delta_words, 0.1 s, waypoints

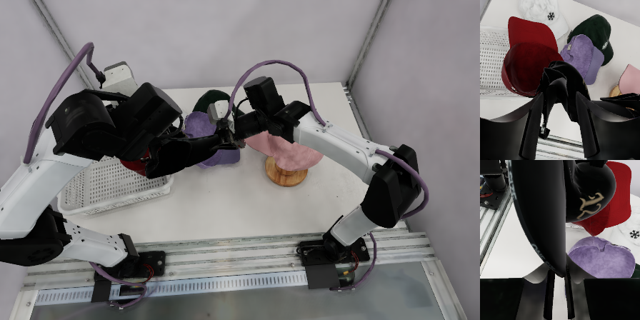R -77 574 426, -92 36 -16, -26 -26 93, 10. L -206 462 394, -21 51 84, 93 -17 33, 41. Camera 841, 0 84 55, 100 0 0

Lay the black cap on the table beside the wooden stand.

R right 3 down 11 away 2 tipnear 1 cw 1 tipright 2 close 10 L right 5 down 2 away 1 cw 1 close 7
